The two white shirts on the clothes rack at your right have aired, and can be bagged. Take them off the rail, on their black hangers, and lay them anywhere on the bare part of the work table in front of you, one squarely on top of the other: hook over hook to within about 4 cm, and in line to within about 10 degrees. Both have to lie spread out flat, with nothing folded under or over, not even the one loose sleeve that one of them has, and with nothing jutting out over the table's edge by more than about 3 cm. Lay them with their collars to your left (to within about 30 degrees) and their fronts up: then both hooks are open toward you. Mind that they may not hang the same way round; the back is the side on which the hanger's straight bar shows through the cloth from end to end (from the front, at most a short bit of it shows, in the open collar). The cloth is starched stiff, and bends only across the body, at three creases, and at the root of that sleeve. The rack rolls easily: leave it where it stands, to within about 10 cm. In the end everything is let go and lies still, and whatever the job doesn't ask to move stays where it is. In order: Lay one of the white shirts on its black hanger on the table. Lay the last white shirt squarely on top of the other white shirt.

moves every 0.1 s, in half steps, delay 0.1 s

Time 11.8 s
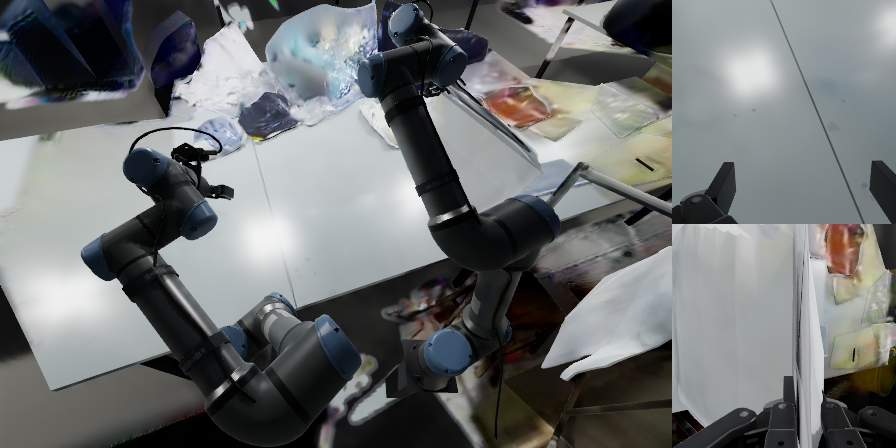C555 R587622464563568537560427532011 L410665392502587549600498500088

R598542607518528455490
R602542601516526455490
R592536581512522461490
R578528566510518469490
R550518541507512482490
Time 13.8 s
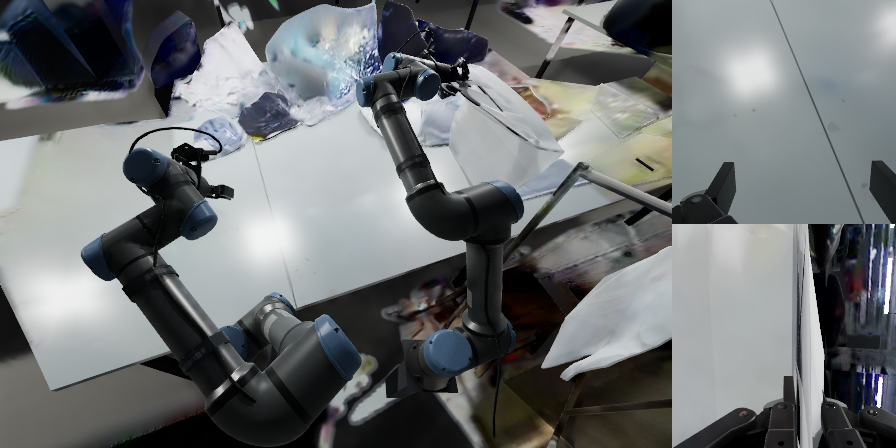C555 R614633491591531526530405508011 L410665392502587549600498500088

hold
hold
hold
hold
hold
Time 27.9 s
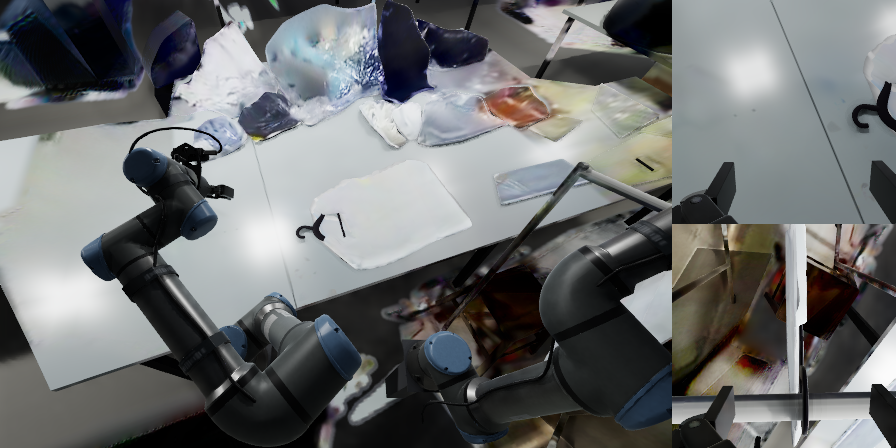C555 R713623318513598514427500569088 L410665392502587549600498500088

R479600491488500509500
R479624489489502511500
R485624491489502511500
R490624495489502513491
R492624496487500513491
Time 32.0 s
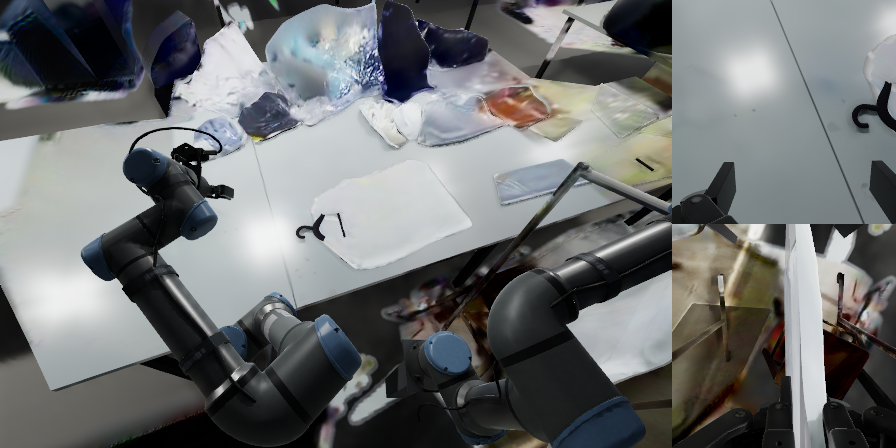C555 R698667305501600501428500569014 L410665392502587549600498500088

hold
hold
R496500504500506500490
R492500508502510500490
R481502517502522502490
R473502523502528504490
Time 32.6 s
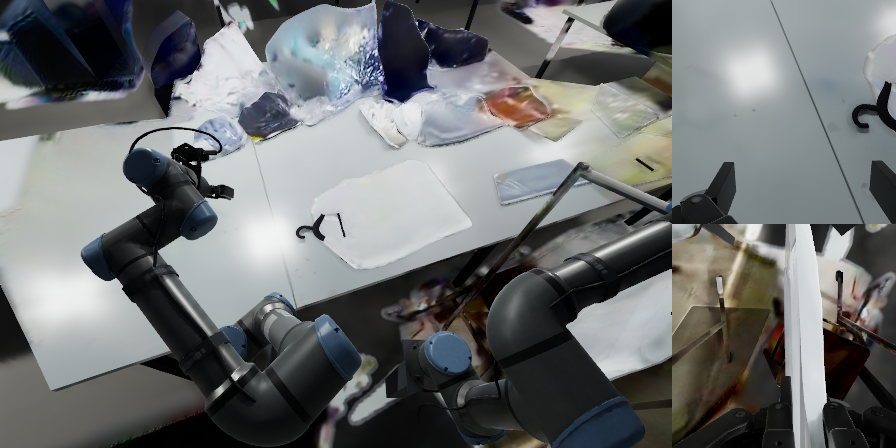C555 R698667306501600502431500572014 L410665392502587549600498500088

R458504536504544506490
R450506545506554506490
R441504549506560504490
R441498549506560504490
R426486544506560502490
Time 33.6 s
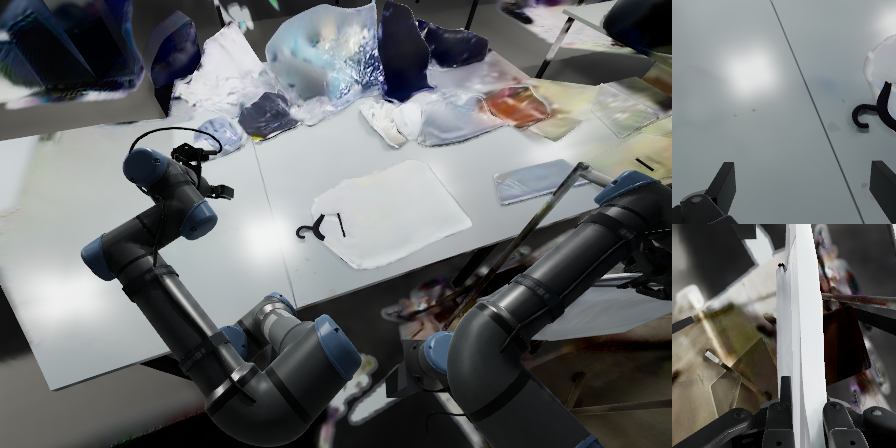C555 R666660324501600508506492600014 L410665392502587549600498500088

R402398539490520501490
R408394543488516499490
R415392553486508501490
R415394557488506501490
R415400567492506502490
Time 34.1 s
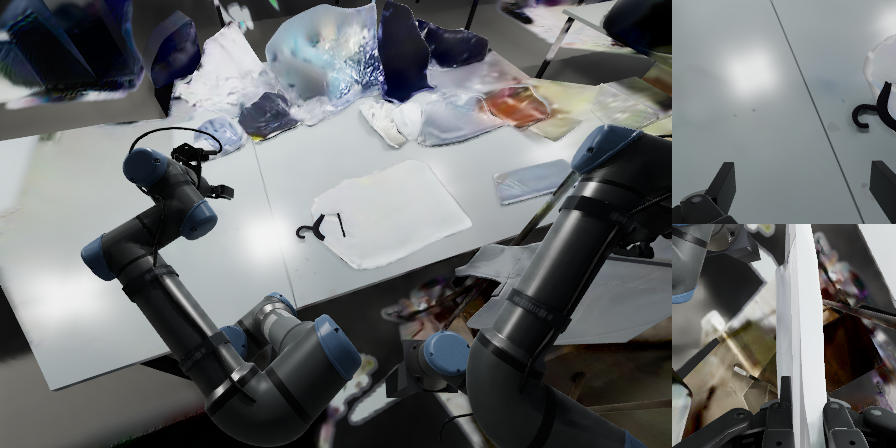C555 R643636334502600499521501598014 L410665392502587549600498500088

R414406573494508500490
R412418585498512500490
R413426593502514500490
R413444603506518498490
R412454609508520498490
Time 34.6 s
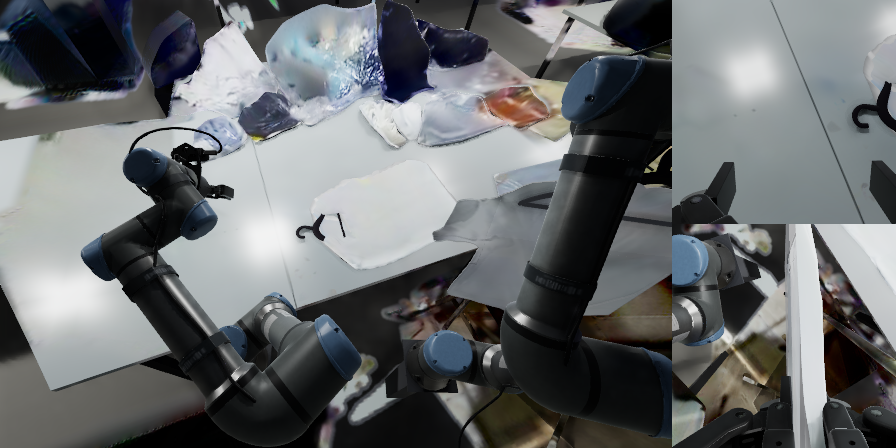C555 R624616352501600497529502596014 L410665392502587549600498500088

R414472617510522497490
R416480621512524497490
R423496626514526495490
R425502628516528493490
R431510632518528491490
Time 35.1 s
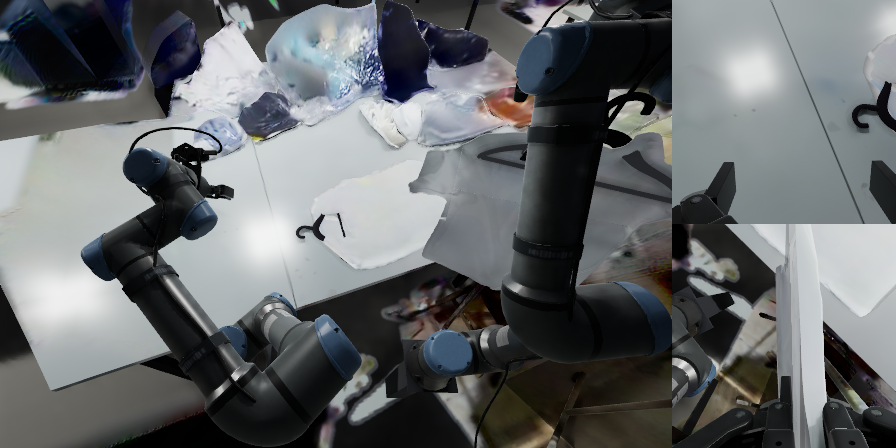C555 R604611379504600506546493588014 L410665392502587549600498500088

R433512634520530491490
R439514637521530489490
R443516639521532487490
R451520641523530483490
R453520641525532481490
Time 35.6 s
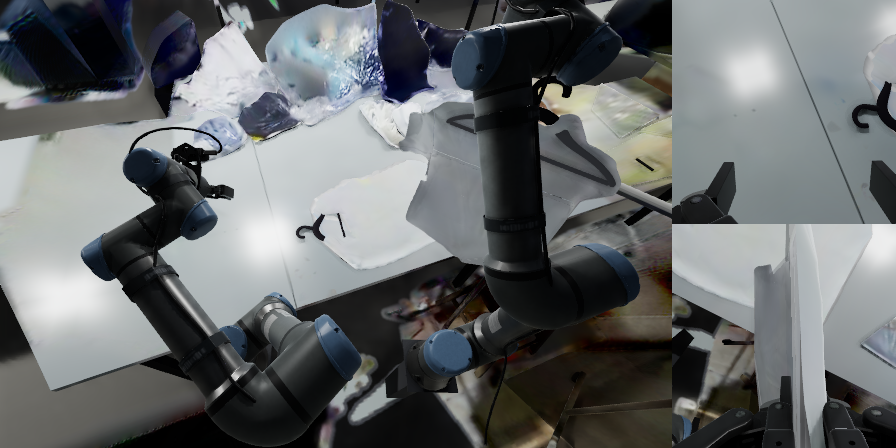C555 R590613410516597520564475573014 L410665392502587549600498500088

R464522642527530477490
R470524644527532475490
R484526647528530470490
R490526647528530466490
R510530646526528463490
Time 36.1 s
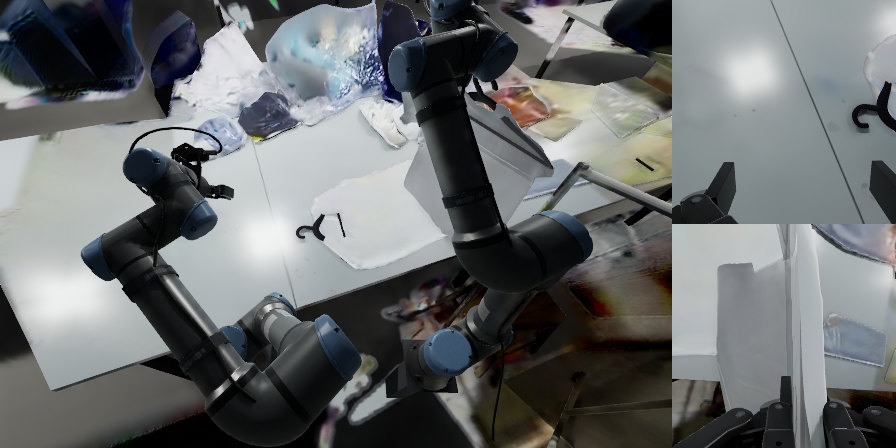C555 R583619446544583534571445545014 L410665392502587549600498500088

R522532643526528461490
R547536636524524457490
R561538631521524453490
R581540620519522451490
R586542616517520451490
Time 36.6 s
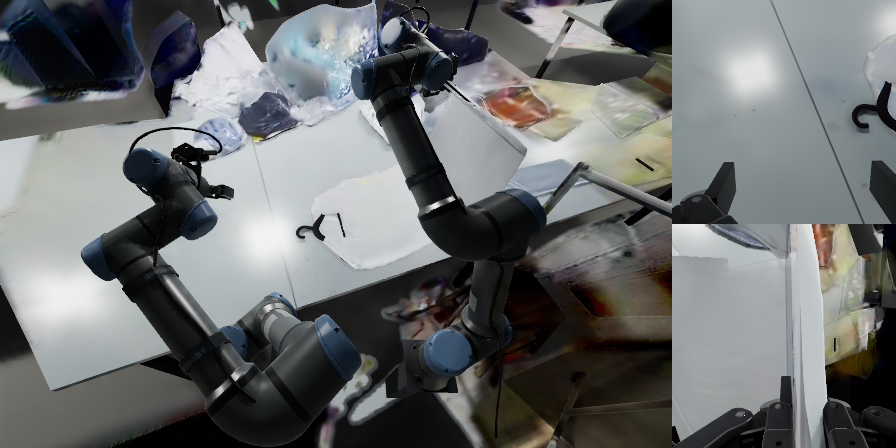C555 R591626474572559536555419521014 L410665392502587549600498500088

R579534594514514457490
R566532579510512463490
R543520550507508478490
R530516534503506486490
R513506513502502494490
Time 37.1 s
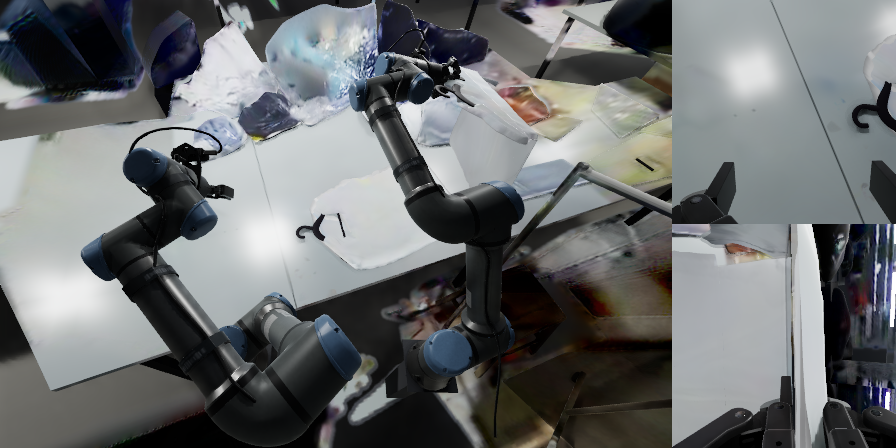C555 R606633493589533532532406509014 L410665392502587549600498500088

R508504506
hold
R502496500
R502496498
R502496498
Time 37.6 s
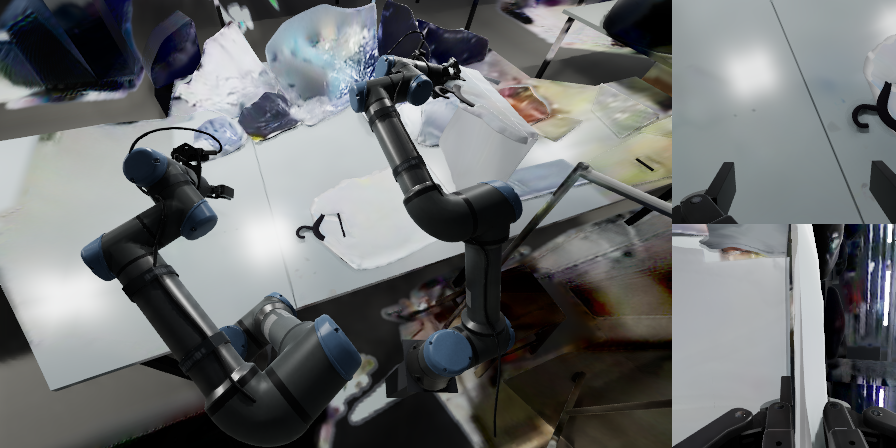C555 R607634494590531531530405508014 L410665392502587549600498500088

hold
hold
hold
hold
hold
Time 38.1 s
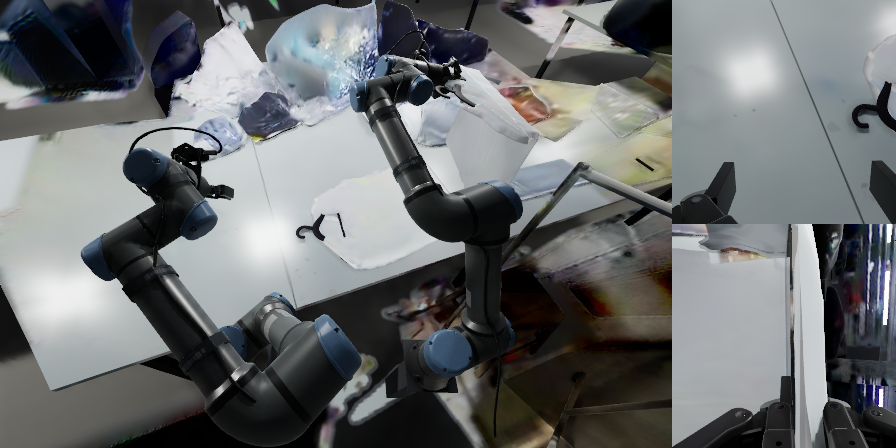C555 R607633494590531531530405508014 L410665392502587549600498500088

hold
hold
hold
hold
hold
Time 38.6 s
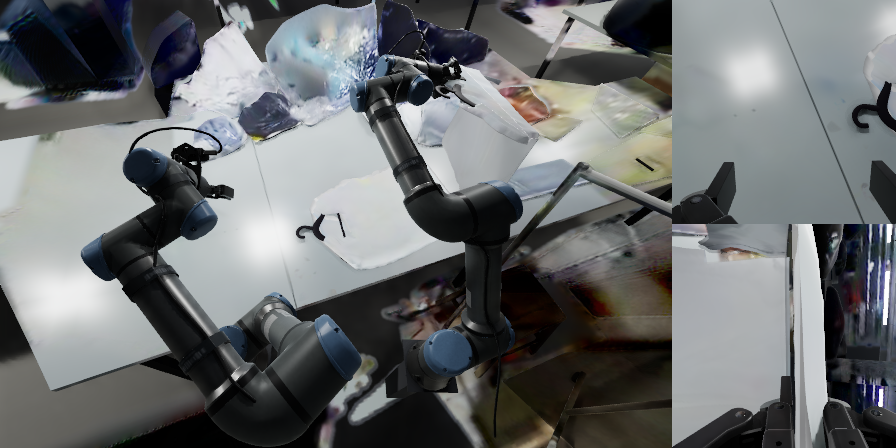C555 R607633494590531531530405508014 L410665392502587549600498500088

hold
hold
hold
hold
hold
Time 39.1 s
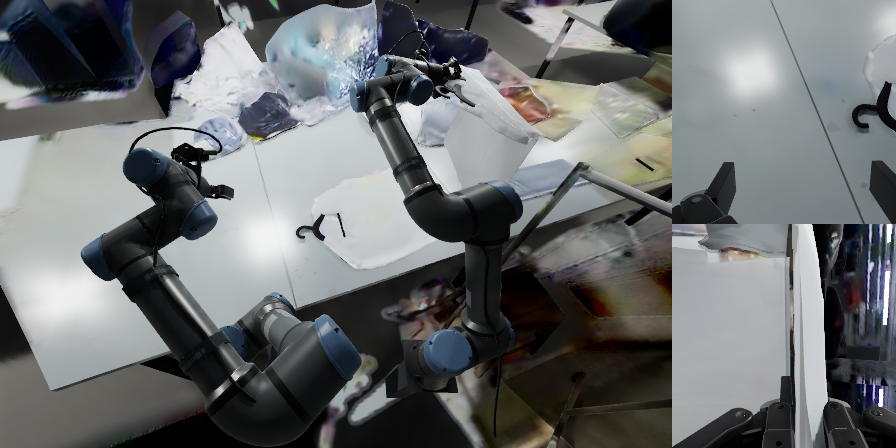C555 R607633494590531531530405508014 L410665392502587549600498500088

hold
hold
hold
hold
hold
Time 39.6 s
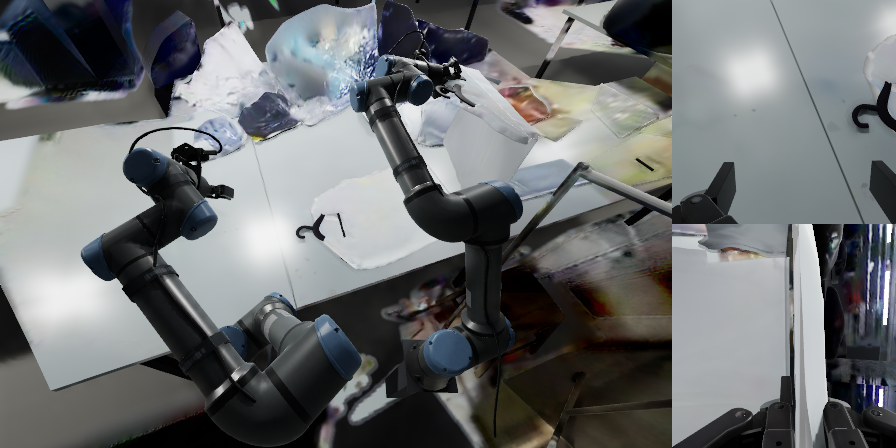C555 R607633494590531531530405508014 L410665392502587549600498500088

hold
hold
hold
hold
hold
hold
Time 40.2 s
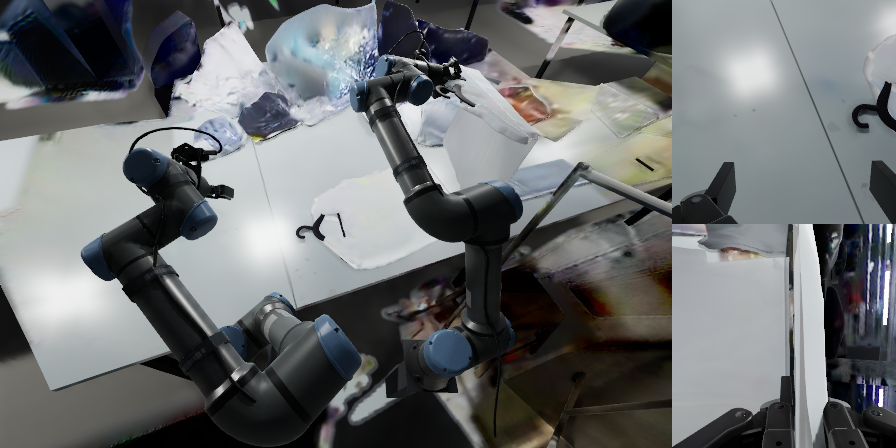C555 R607633494590531531530405508014 L410665392502587549600498500088

hold
R498512500
R496522500
R476546497
R456560496
R411570493
R381566492
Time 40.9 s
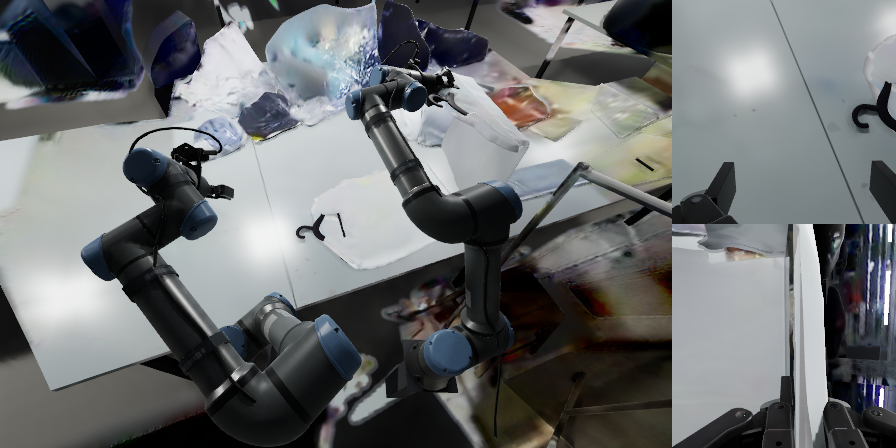C555 R602642493590531531530405508014 L410665392502587549600498500088

R359574494
R363582493
R372594495500500498490
R378600497
R388614500
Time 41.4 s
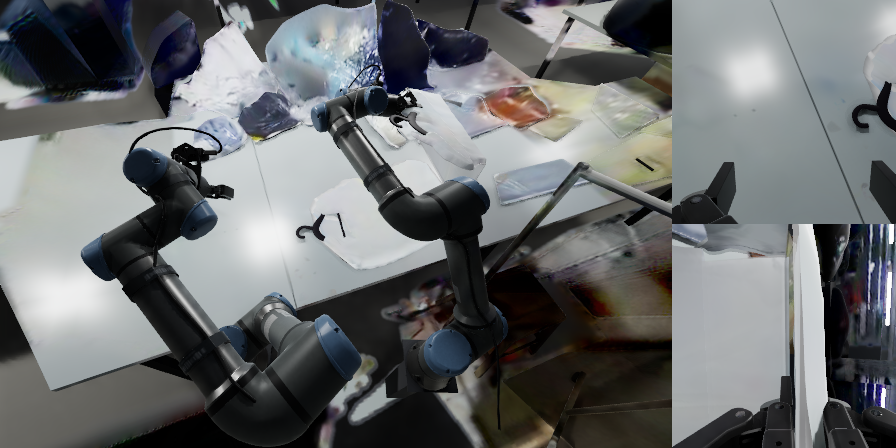C555 R573659491590530531529405508014 L410665392502587549600498500088

R394618500
R404628499500500498490
R410632499
R416636497
R416636495
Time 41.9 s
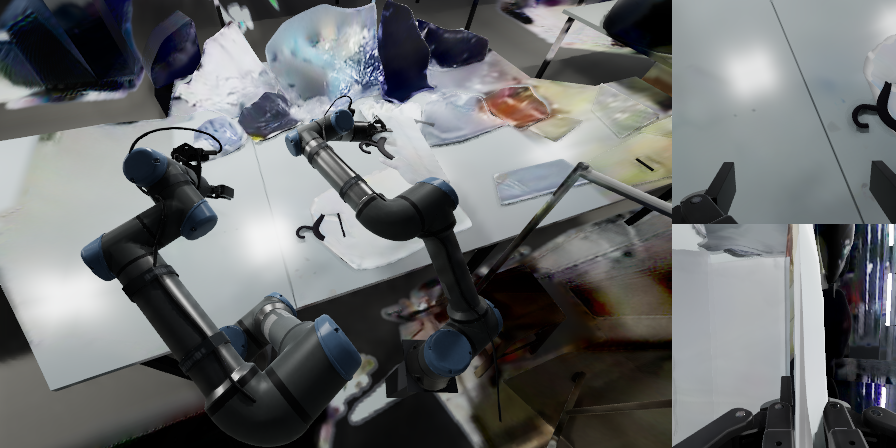C555 R549689491590529532528404507014 L410665392502587549600498500088

R415628493
R413620491
R413598483
R410584473
R412566457
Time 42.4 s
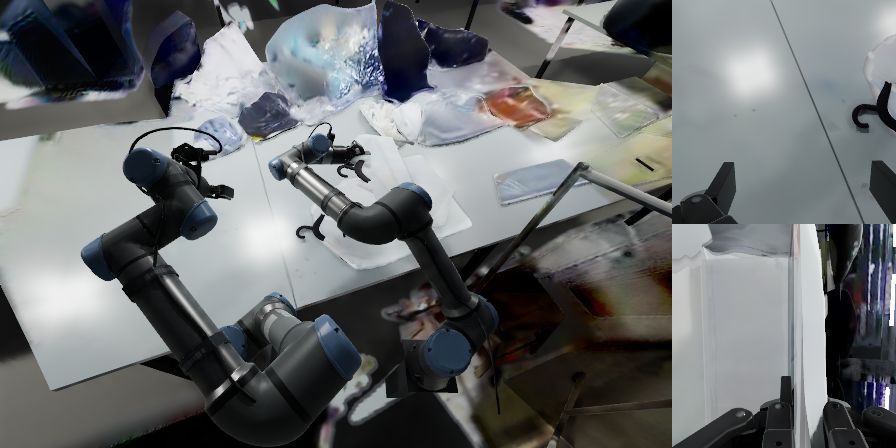C555 R532711488590529532528404507014 L410665392502587549600498500088

R411558447
R416550434
R420550430500500496490
R424556430
R426564436
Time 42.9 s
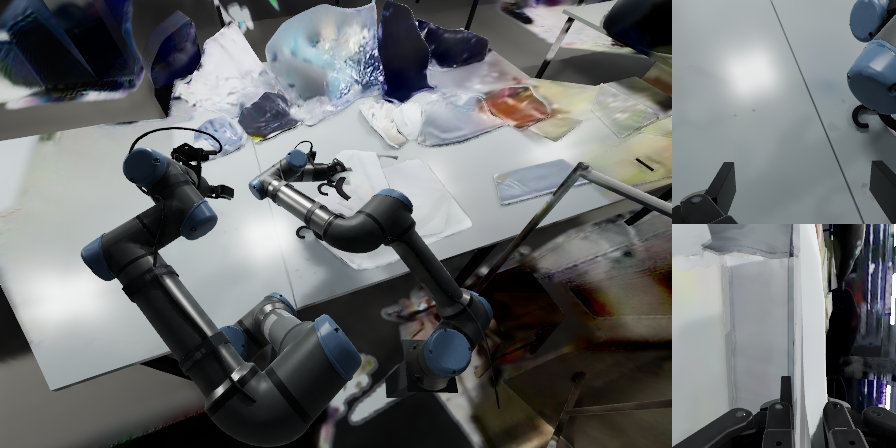C555 R513723475591528532527404507014 L410665392502587549600498500088

R435574451
R442582461
R453582475
R457578480
R465572488
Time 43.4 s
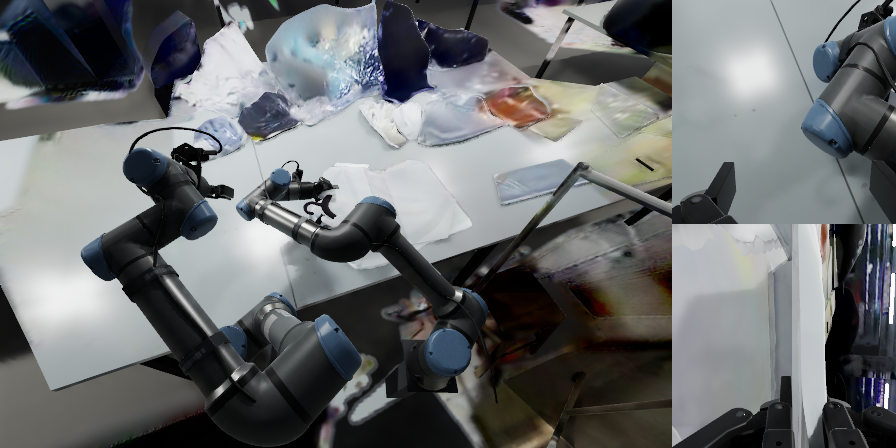C555 R500738465591527532527404507014 L410665392502587549600498500088

R469568490
R478554493
R484542495
R490528497
R492520496
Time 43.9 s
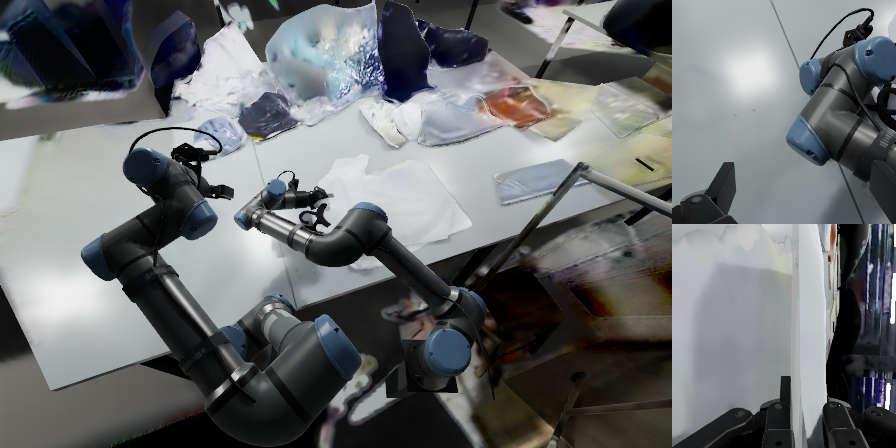C555 R495750464591527532526404507015 L410665392502587549600498500088

R494512496
R496510496
R498508498
R498508498
R498508498
R498508498
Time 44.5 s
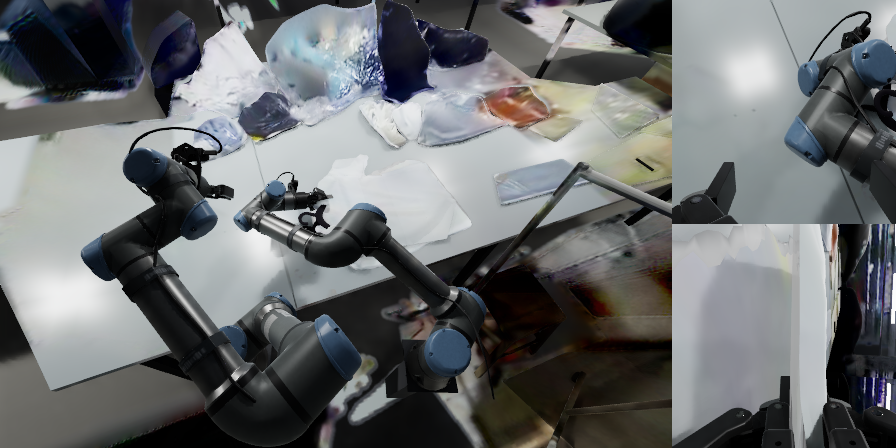C555 R494751464591527532527404507015 L410665392502587549600498500088

R498506498
hold
hold
hold
hold
R500500500500502500514
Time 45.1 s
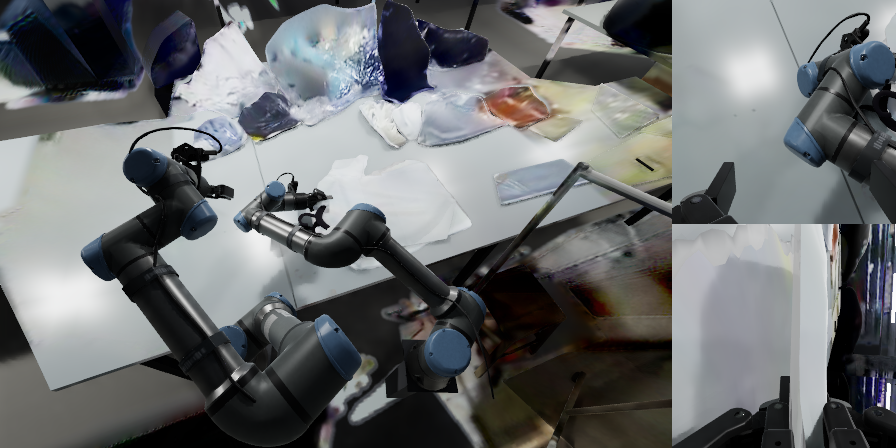C555 R494752463591527532527404507015 L410665392502587549600498500088

R500500498500502500513
R500504498498500506525
R502508500495500514517
R494512498493500520511
R488514497495500522500
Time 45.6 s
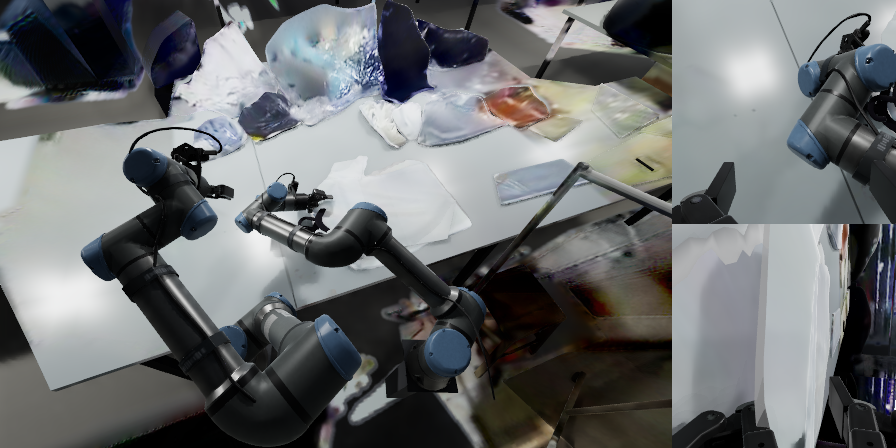C555 R494754463589533531532406509040 L410665392502587549600498500088

R472510492497500520500
R459500486497500518500
R443492481495500520500
R437490479493500524500
R435480479494500528500
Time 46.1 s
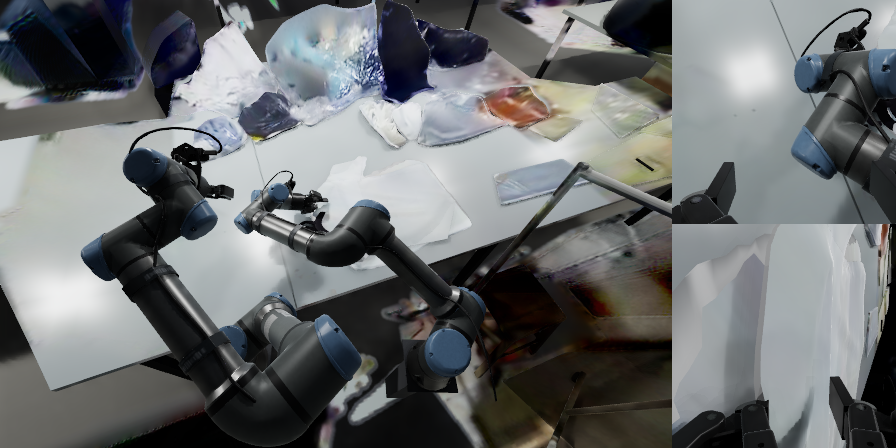C555 R486756460583548529546412512040 L410665392502587549600498500088

R439474481493500526500
R449446481495500522509
R453424481495500518509
R464388468495502520526
R479420475495500514517
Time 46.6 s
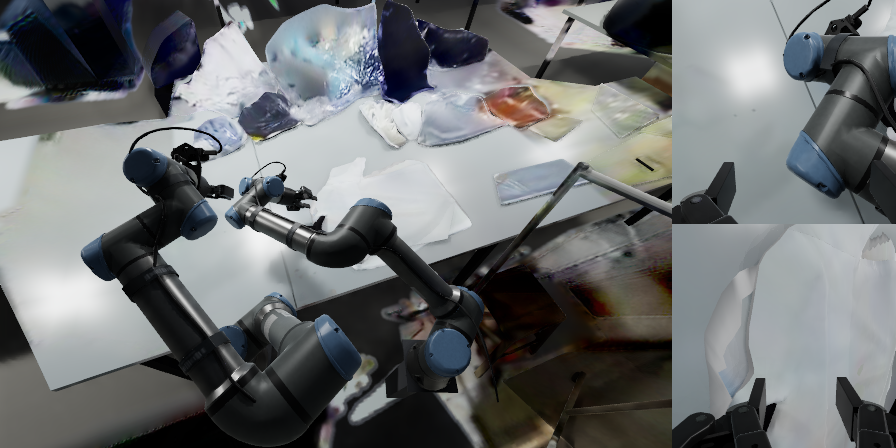C555 R473747455573563526561423516050 L410665392502587549600498500088

R495458486498500508516
hold
R500496500
R500492500
R500492500
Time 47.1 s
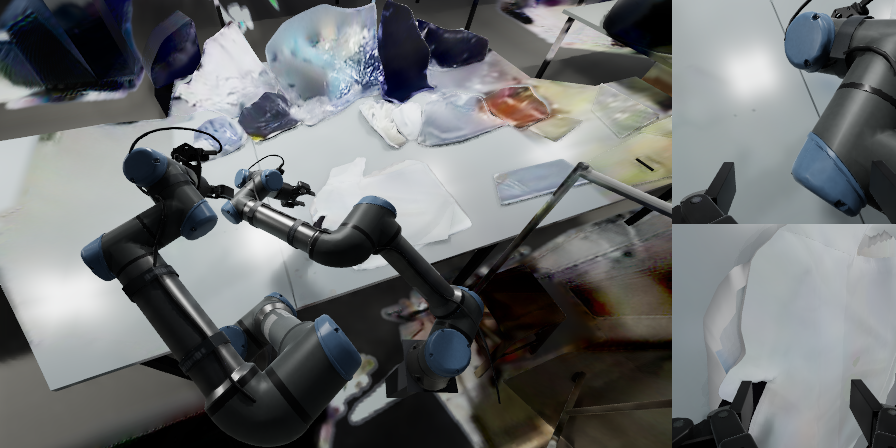C555 R472740453570567525565426517066 L410665392502587549600498500088

R500494500
hold
hold
hold
hold
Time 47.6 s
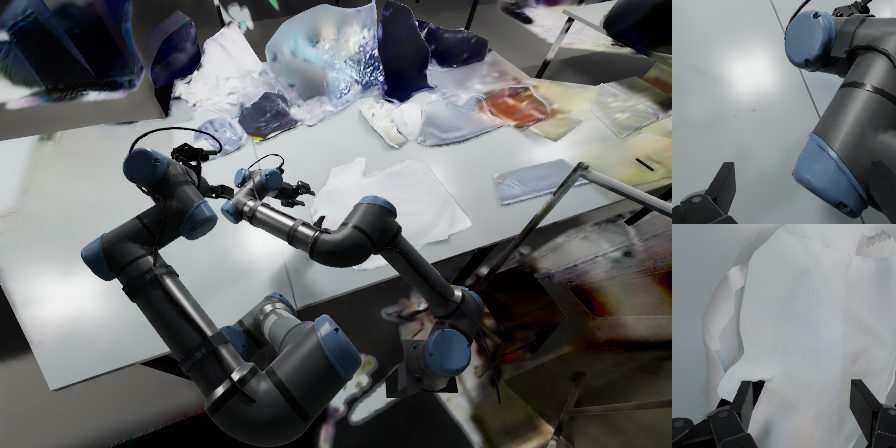C555 R472739453570567525565426517066 L410665392502587549600498500088

hold
hold
hold
hold
hold
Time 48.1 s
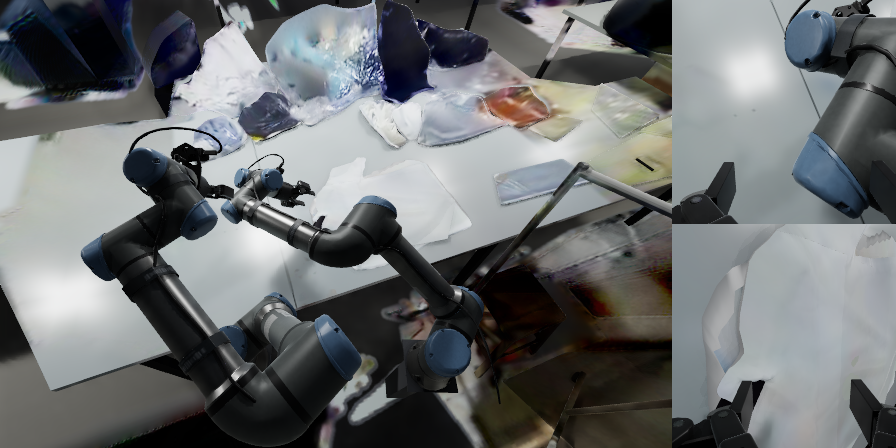C555 R472739453570567525565426517066 L410665392502587549600498500088

hold
hold
hold
hold
hold
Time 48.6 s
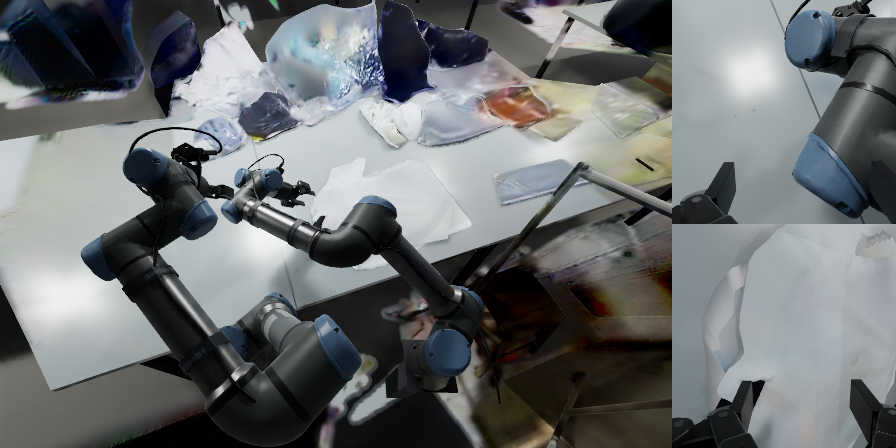C555 R472739453570567525565426517066 L410665392502587549600498500088

done
